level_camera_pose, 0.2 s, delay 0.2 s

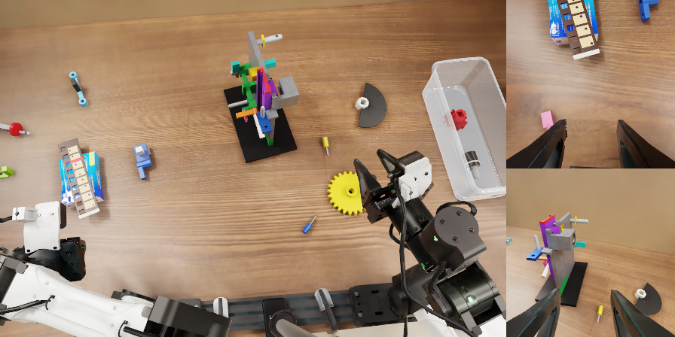R 195 650 273, -41 13 90, 91 0 42, 42. L -335 750 146, -5 87 49, 99 -1 12, 41. Camera 891, -1 93 37, 100 1 0
R549663318459513590591500542042 L416687286495587549599499512041

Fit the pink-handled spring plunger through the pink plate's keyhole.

R549663318459513590591500542043 L410698277491589544597498524042
